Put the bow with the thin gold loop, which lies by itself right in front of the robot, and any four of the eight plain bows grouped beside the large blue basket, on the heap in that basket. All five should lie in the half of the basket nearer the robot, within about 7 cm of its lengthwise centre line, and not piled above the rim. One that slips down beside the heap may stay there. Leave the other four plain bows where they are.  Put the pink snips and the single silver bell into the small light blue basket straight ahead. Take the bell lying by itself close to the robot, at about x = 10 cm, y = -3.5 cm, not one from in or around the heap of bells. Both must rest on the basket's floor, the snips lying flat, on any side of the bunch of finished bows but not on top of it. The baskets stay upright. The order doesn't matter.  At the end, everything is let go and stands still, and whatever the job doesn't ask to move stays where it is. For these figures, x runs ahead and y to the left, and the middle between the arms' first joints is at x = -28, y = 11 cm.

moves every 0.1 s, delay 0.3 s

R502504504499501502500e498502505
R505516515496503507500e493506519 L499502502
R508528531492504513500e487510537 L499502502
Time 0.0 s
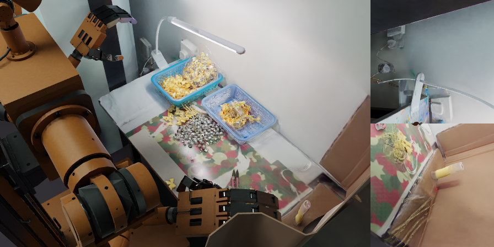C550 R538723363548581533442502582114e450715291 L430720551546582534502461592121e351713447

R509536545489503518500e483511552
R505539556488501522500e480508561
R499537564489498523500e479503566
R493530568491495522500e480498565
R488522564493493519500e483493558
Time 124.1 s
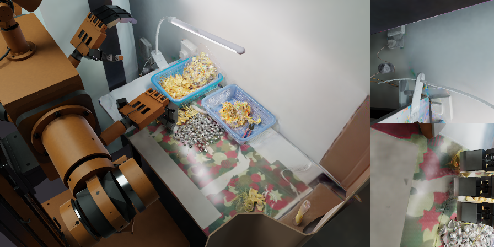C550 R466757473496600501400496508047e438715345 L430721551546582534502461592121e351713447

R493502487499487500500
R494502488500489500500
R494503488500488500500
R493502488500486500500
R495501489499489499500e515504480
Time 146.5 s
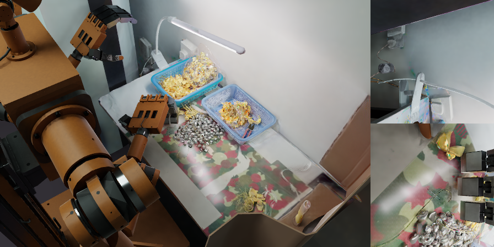C550 R468758464507600496410505457047e456723322 L430721551546582534502461592121e351713447

R500500500500500499495
R500500500500500499492
hold
hold
hold
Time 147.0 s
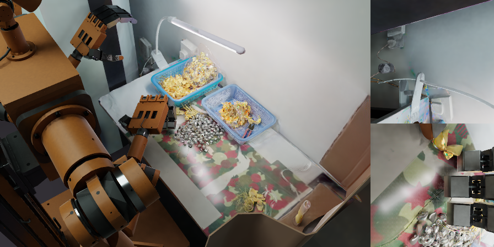C550 R468758464508600496410506457034e456723322 L430721551546582534502461592121e351713447

hold
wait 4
R501494500
R500488500
R499488500
R500488500
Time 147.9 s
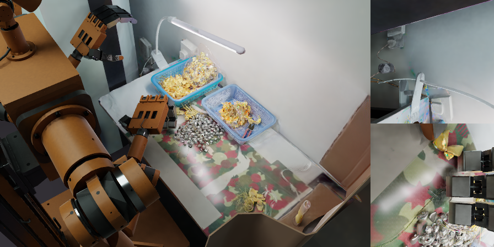C550 R468757464509600496410506457033e456723322 L430721551546582534502461592121e351713447

R500487500
R500486500
R500486500
R500486500
R500486500
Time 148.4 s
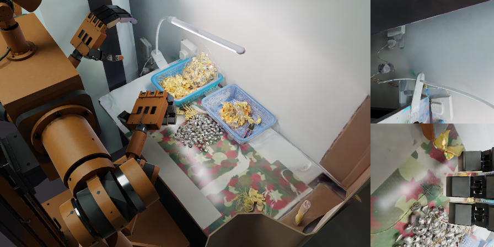C550 R468750464509599496410506457033e454723322 L430721551546582534502461592121e351713447

R500486500
R500489500
R500489500
R500487500
R500485500
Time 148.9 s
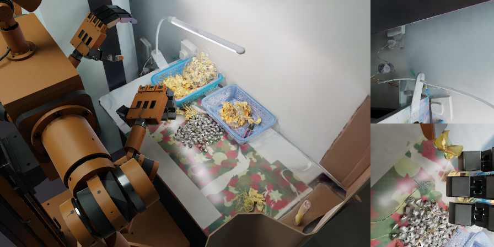C550 R468744464509599496410506457033e452722322 L430721551546582534502461592121e351713447

R500486500
R500486500
R500486500
R500485500
R500489500
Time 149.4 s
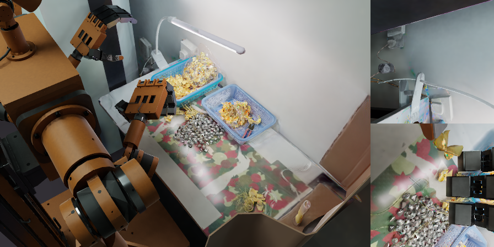C550 R468737464509600496410506457033e450722323 L430721551546582534502461592121e351713447

R500495500
hold
hold
hold
R503501503e501500503
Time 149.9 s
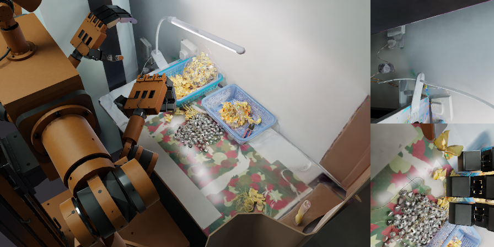C550 R468733464509600496410506457033e449721325 L430721551546582534502461592121e351713447

R513504512500502500500e505500513
R524506524500504499500e509500525
R536505534500505497500e513498536
R540504542501505497500e516496543
R540502547501506498500e517492548
R537499549501505499500e516488551
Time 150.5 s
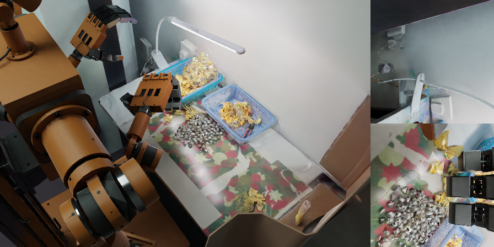C550 R477736473510599494408507461033e452720334 L430721551546582534502461592121e351713447

R534495549501504497500e517484550
R527493546501503498500e514481547
R518491541500502498500e510480541
R512491533e507481534
R506492525e505485525
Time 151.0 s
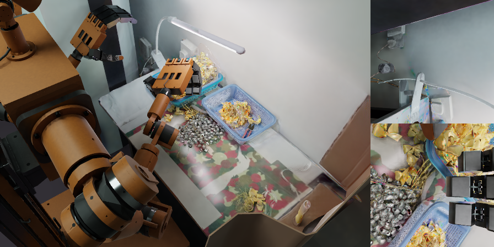C550 R496736497513599494405510469033e461715356 L430721551546582534502461592121e351713447

R504495515500501499500e503491515
R502498506e500496506
R498499502
hold
hold
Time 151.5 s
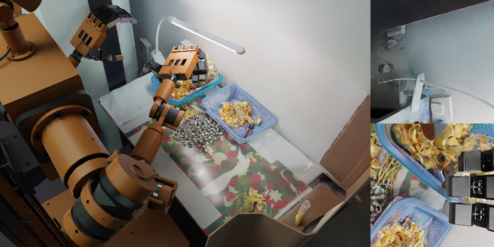C550 R500734508515599493405512471033e464709369 L430721551546582534502461592121e351713447

hold
R501506501
R501512502
R501512502
R501507501500500500522
R501501501500500500522
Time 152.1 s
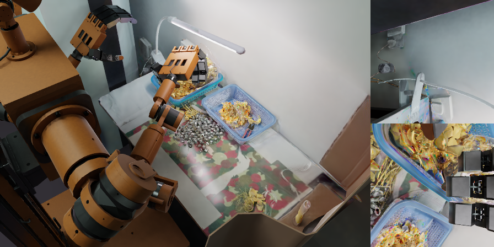C550 R500736508515599494405512471033e464708369 L430721551546582534502461592121e351713447

R501499500500500500506
hold
hold
hold
hold
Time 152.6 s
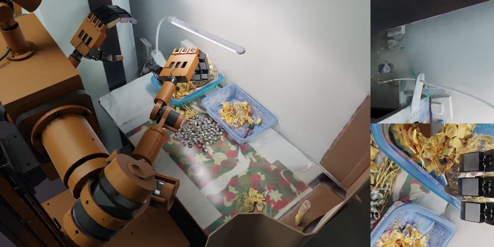C550 R501737508515599494405512471055e465708370 L430721551546582534502461592121e351713447

hold
R500494500
R500488500
R499486500
R499488500
R498489497500500500506
R497489494500500500506
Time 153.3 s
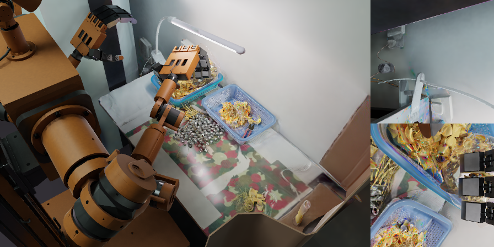C550 R501732509515599494405513471054e464708369 L430721551546582534502461592121e351713447

R496489493
R496489493
R496488493
R495489493
R496489492
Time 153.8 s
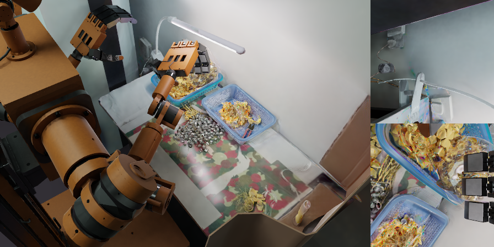C550 R499727506515599494405513471060e461709368 L430721551546582534502461592121e351713447

R497492494
R499497498
hold
hold
hold
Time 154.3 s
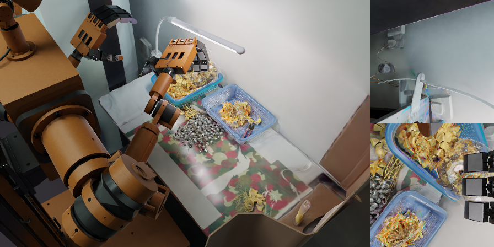C550 R498722503515599494405513471060e457710366 L430721551546582534502461592121e351713447

hold
R496503497e497502496
R489510488502501502500e486506487
R480518476503504504500e472509475
R471525465503506507500e458508466
R466527456503507509500e451505459
R467525450502509508500e448500455
R469521448501510507500e450494456
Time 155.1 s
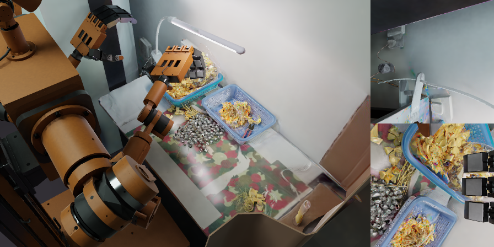C550 R490729494509600497403508476060e447712357 L430721551546582534502461592121e351713447

R472516452501509508500e455489461
R479511461500508506500e465488469
R488506475499505503500e479491482
R494502490e492496492
R499501498
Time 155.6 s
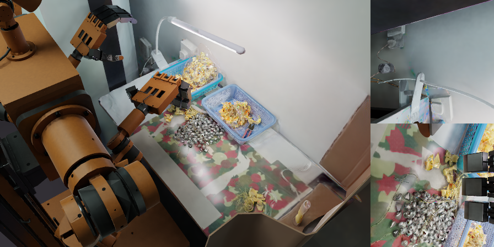C550 R475738470497600499400497492060e425710339 L430721551546582534502461592121e351713447

hold
hold
hold
R502505502500500500494
R503511504501500500494
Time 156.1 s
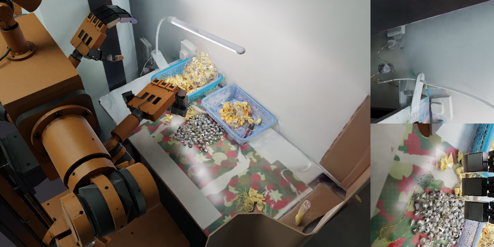C550 R474739467496600498400495493060e421709336 L430721551546582534502461592121e351713447

R503513504
R504513504
R503513505
R502509503
R503509503500500500494
R503511504500500500494
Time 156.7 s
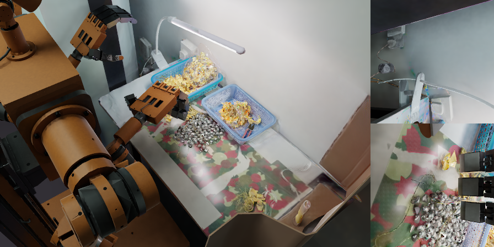C550 R475745470496600499400496493054e425711337 L430721551546582534502461592121e351713447

R503513504
R503513505e515507503
R504513504e516507503
R503509503
R501507501
